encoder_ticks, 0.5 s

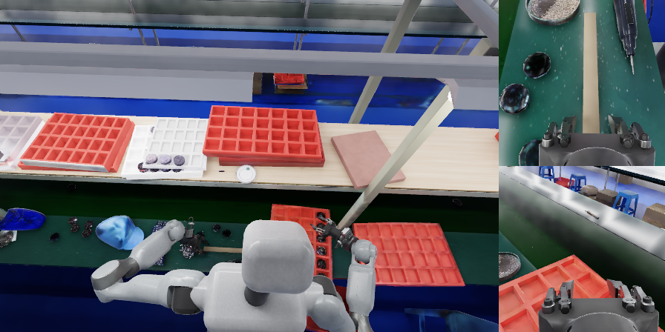R joints 93 -59 -116 111 6 -20 -65, 423 -312 190, 65 55 -53, 70 -70 14, 53. L joints 45 -19 21 -99 -8 6 51, 303 264 14, -1 -49 -87, -100 1 0, 52. Camera -129 22 1470, 57 2 -82, 4 -100 1
3111,1376,725,3315,2114,1823,1303,53,2559,1832,2284,926,1957,2117,2633,52

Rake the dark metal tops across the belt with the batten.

3111,1376,725,3315,2114,1823,1303,53,2550,1879,2265,881,1923,2130,2652,53
